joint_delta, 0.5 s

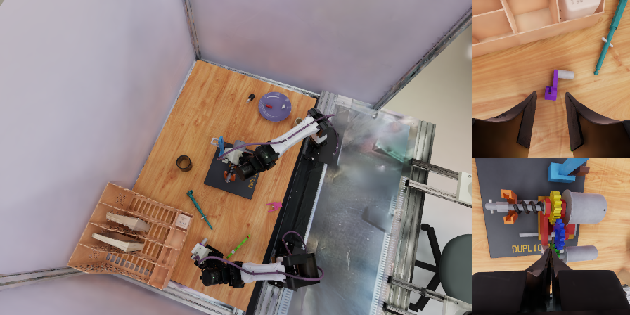R joints 52 108 98 -65 30 40, 293 -40 153, 54 -14 -83, 8 -97 21, 0. L joints 26 79 38 -5 34 26, 330 377 81, 76 -24 -60, -27 -96 4, 37. Camera 214 303 1349, 10 -28 -95, -94 -34 0

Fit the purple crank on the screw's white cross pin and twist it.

L523525474510539583499
